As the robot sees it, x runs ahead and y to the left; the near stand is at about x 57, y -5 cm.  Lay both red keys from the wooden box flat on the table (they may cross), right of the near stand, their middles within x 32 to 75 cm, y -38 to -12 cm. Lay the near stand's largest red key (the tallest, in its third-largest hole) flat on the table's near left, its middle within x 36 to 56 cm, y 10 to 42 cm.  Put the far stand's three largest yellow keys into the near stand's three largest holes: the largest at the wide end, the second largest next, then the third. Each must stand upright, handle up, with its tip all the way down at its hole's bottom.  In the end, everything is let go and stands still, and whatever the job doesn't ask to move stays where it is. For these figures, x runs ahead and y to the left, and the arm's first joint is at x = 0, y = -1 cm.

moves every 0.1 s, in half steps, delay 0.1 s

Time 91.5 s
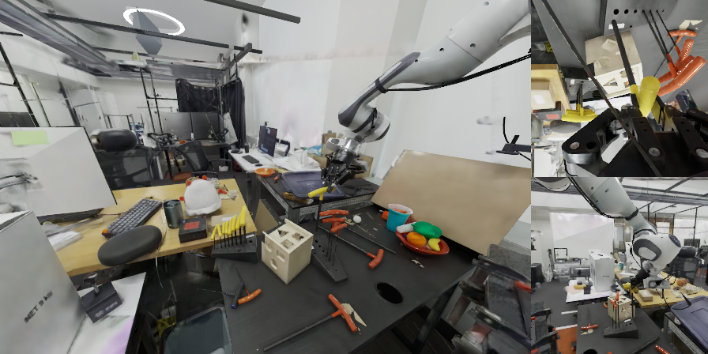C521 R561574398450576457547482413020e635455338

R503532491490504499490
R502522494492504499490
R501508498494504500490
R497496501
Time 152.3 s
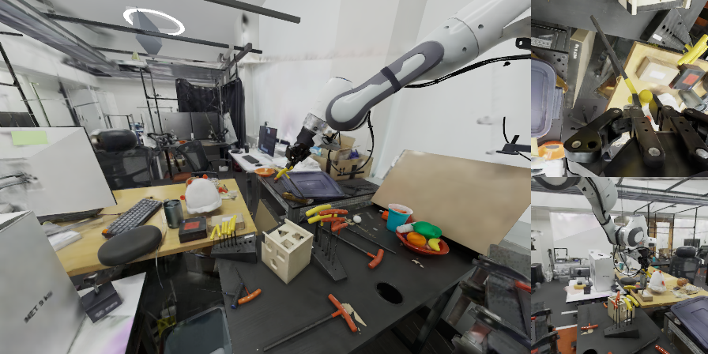C521 R527556418459590518424478438015e637455338

R584550497487488513490
R582550494490486518490
R588550490490484522490
R573548491490490518490
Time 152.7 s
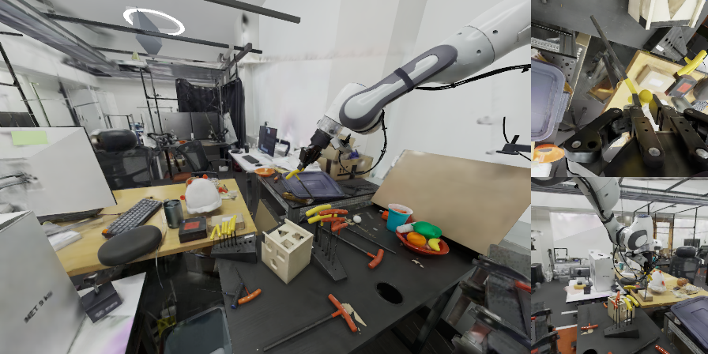C521 R539558419453588512432474431015e649455341

R578548495489490520490
R577546492490488522490
R584546490491486527490
R566542491490490524490
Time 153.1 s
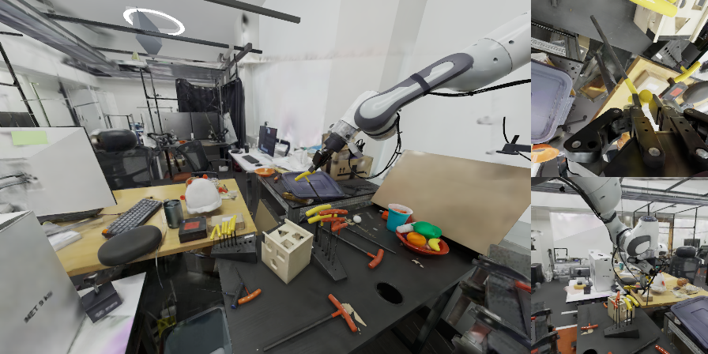C521 R551561420446584508441469426015e663459343

R570544492490490524490
R569544490489488526490
R576544488488484528490
R561540487488488523490
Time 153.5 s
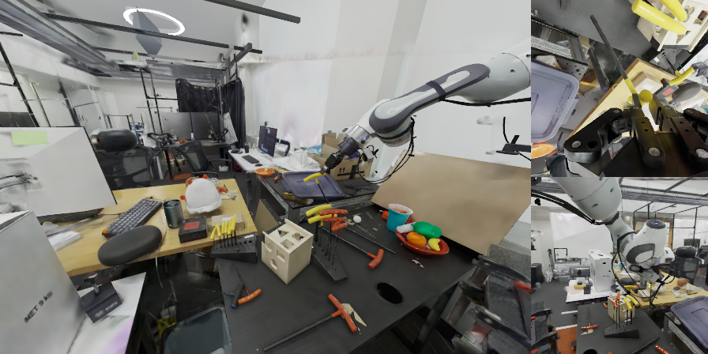C521 R563563421439579505449466421015e677465343

R564540486487488525490
R565542482487484527490
R573542478488480530490
R553536482487486525490
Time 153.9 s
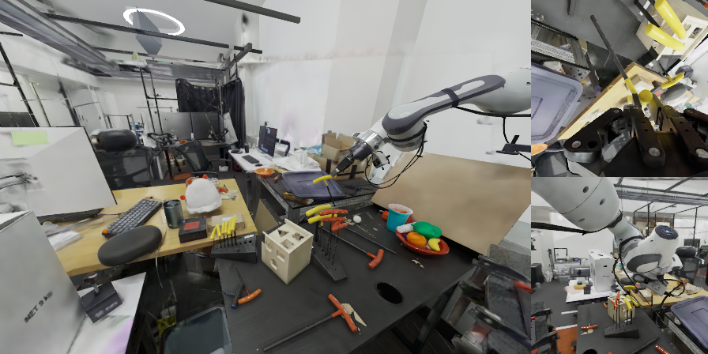C521 R575566421432573499460462417015e690474341

R553542476488484530490
R548548464488480534490
R543548460488480534490
R536552445489480539490e555600476
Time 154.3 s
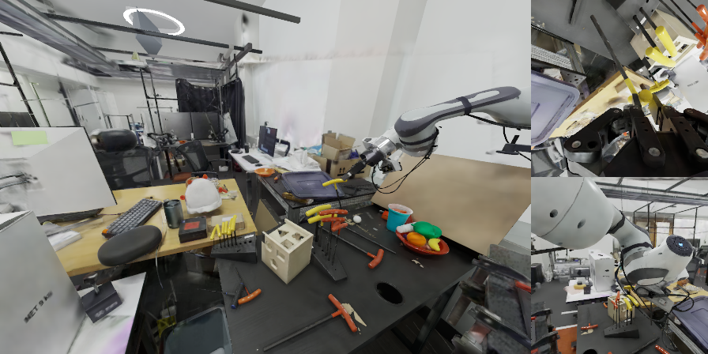C521 R586570419426567492472459413015e701483337

R524556430488478540490e549600474
R512552426489478539490
R497556416488480534490
R485556413489482532490
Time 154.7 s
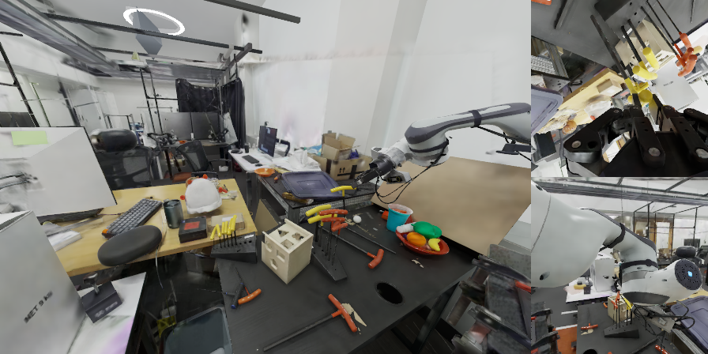C521 R593575411419556483488457411015e709493333

R479554413488484530490
R478544429488488523490e503534499
R478538433489490520490e497518503
R481532439488492517490
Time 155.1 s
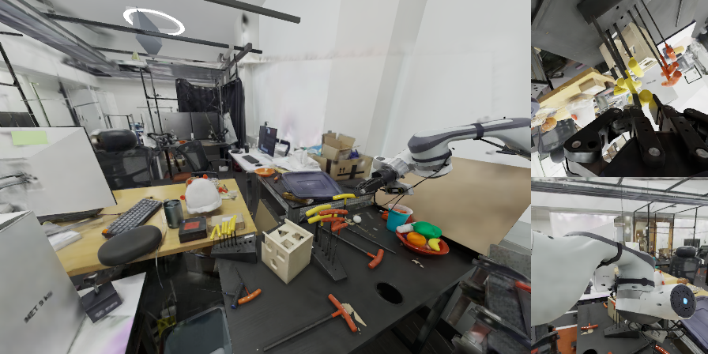C521 R592581403415547477500456410015e712501331

R483532439489492513490
R484532442488492511490
R484530446488494511490e491500508
R486528449486494510490e490498509
